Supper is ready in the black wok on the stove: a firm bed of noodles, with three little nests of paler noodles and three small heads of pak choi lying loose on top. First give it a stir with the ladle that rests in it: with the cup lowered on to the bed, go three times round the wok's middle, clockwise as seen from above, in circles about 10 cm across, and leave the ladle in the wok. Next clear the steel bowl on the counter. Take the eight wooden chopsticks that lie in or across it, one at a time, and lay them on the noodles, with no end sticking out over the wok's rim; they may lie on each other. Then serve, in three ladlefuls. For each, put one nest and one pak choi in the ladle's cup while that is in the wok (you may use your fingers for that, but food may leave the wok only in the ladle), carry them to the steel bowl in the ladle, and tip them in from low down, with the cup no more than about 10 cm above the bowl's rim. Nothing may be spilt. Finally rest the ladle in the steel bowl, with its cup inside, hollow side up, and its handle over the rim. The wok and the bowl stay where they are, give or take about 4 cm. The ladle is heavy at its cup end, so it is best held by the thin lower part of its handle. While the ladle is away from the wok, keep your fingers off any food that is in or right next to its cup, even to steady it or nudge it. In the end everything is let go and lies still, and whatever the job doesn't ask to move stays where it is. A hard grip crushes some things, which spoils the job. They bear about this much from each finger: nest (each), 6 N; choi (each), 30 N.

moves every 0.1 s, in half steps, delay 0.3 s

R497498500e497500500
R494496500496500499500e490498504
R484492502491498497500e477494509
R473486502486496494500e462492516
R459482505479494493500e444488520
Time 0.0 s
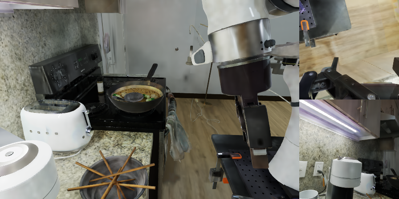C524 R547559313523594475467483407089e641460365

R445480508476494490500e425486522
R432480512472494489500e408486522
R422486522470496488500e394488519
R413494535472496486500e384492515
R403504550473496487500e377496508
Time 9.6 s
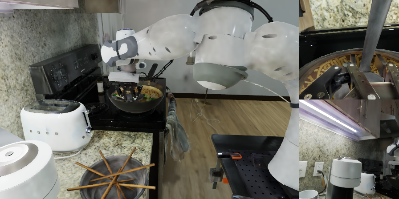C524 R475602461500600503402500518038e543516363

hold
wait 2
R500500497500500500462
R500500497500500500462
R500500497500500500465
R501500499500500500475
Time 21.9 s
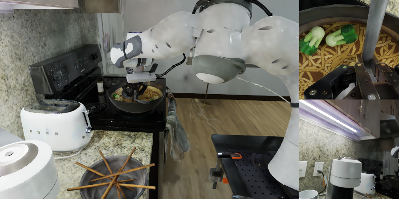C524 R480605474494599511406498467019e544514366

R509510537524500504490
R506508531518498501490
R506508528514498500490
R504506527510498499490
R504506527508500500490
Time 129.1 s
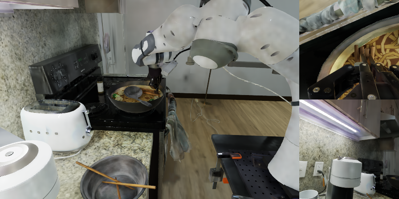C524 R510603503506598520452520415006e548509381

hold
hold
R501500501501500499515
R501500501501500499515
R501500501501500499515
R501500501501500499506
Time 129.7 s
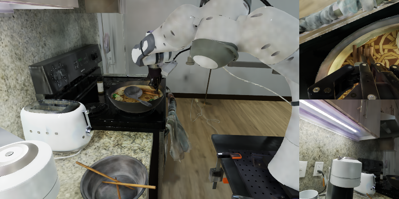C524 R510603502506598520452520414007e548508381

hold
hold
hold
hold
hold
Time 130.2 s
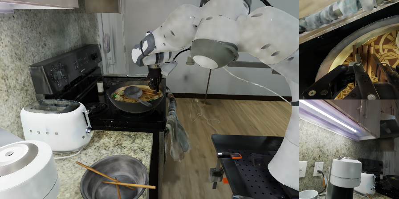C524 R510603502506598520453520414022e548508381

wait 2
R490456487500500500500
R479414470500498503500
R464406448497498506500
R454414427494498509500
R461442428493498507500
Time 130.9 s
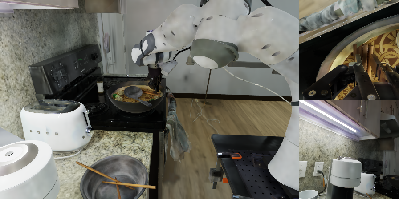C524 R509600502506597521454522414022e548507379

R463468424492498506500
R461484420492498506500
R460490415493498507500
R457492410493498507500
R455494406494498509500
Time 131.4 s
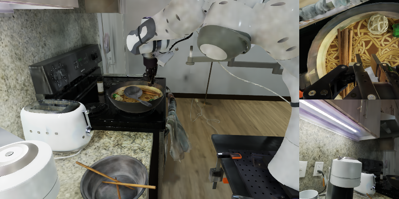C524 R501588492502598521456519412022e550500371

R457498407494498509500
R455500408496498510500
R455502411497498511500
R455502414496498513500
R454502413497498514522
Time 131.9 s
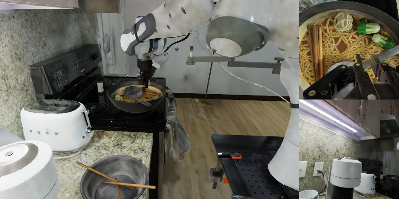C524 R493588473499599517460515409022e552497361

R453500414496498516522
R453500414496498516519
R451502413496498516509
R451504413497498514500
R451504413496498513500
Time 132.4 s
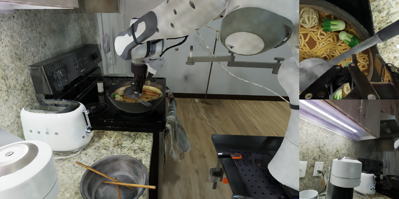C524 R485590457494599516464513407044e555494352

R451508413496498513500
R450510411494498514500
R451510413496500516500
R451510413496500516500
R450510411494498514500
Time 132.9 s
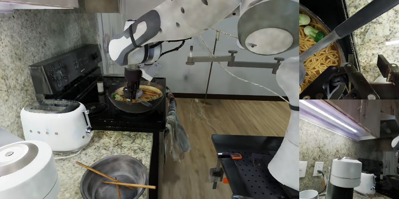C524 R478592442490598515468511406044e558493344

R450510411494498514500
R450510411494498514500
R451510413494498514500
R451510413494498514500
R451510413494498514500
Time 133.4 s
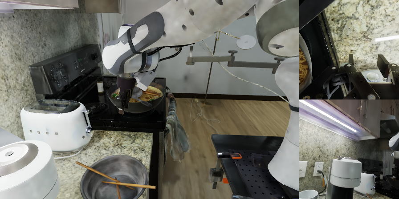C524 R470595424484598513472508404044e561492337

R450510411494500514500
R451508413494500514500
R451510413494500514500
R451510413496498513500e510510473
R450510414496498513500e507514473
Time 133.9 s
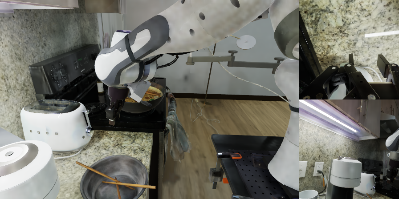C524 R463598407479597511476505403044e564493331

R447510417497498514500
R444512417499498513500
R441516420499500513500
R439520420500500511500
R436524423500500511500
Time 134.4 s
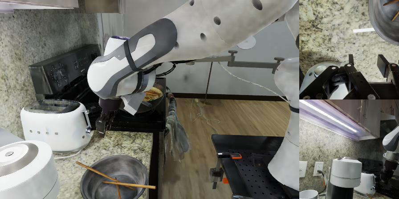C524 R457601389473596507481502402044e567494326

R436526426502500513500
R439538437500500511500
R443548450501500510500
R452542472501502507500
R458546492501504507500
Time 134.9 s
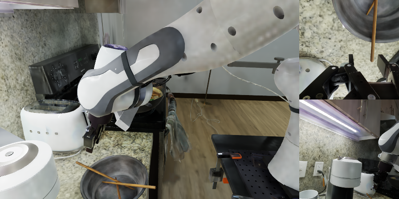C524 R450604373468595505485500401044e567497322

R460546503500506506500
R462546510500506506500
R462542510499504504500
R463538509499504504500
R465532507
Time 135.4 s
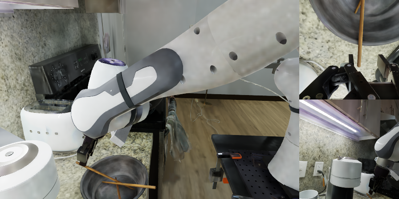C524 R447611368467594506486501401044e566501320

R468530507499502504500
R469530506500502506500
R469530506500502506500
R470530504
R472524506
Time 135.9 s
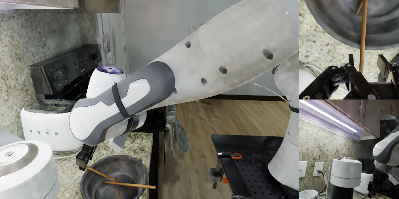C524 R446616369467594506485501401044e563505320

R473518507
R473514507
R475510506
R477510506
R484508504
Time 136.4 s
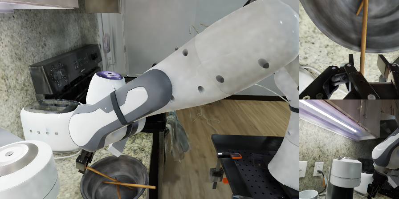C524 R445618369466594507484501401044e562507320

R493504501
hold
hold
R503498497
R504498499
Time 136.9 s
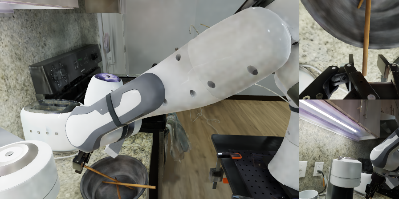C524 R442620370465593506484501401044e560509321

R504498499
R504498499
R504498499
R504498499
R504498499
R504498499
R504498499
R504498499
R504498501
R504498501
R504498501
R504498501
R503498500
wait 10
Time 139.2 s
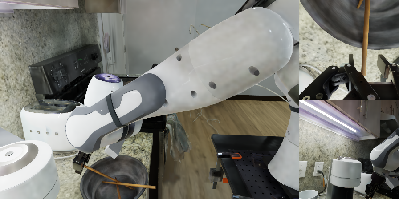C524 R442620369465593506484501401044e560509321

R500500500499500499460
R500500500499500499460
R500500500499500499460
R500500500499500499469
R500502500499500499479
R501502501499500499489
R501502501499500499493
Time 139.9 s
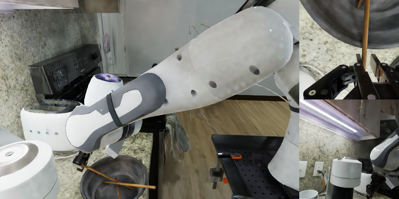C524 R442619369465593506484501401011e560509321

R500502500499500499493
R500502500500500500493
hold
hold
hold
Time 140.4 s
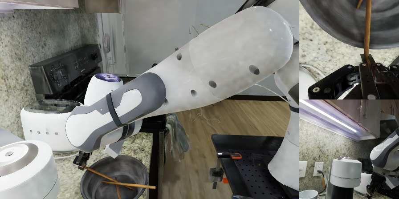C524 R442619369465593506484500401007e560509321

hold
R500458500497500489493
R501414501496500479493
R500402500493502465493
R496406496491502458493
R497428497491506452493
R496450507494508449493
R500464531500522458493
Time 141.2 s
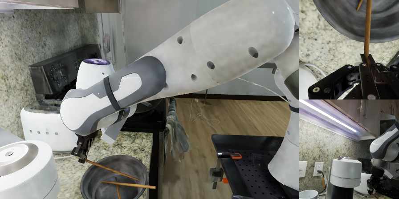C524 R444608369480598502485498401007e560506325

R505472549505534466493
R509484562510546479493
R516492566514552486493
R520498568517554491493
R525500569518556493493
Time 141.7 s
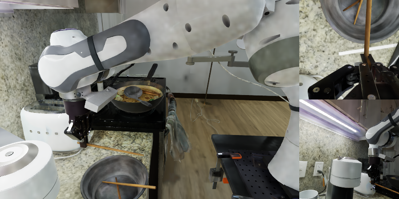C524 R447597375504600494471496404007e555504335

R529504570517556494493
R533506572517558494493
R535506573517558497493
R533506572517558497493
R532504570516558498493
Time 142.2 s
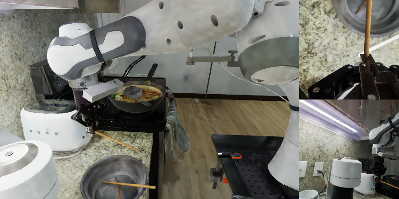C524 R452595388506600497440501420007e554504337

R529504568516558498493
R526504568516558501493
R525504566516560501493
R525504569514560503493
R522504572514558503493
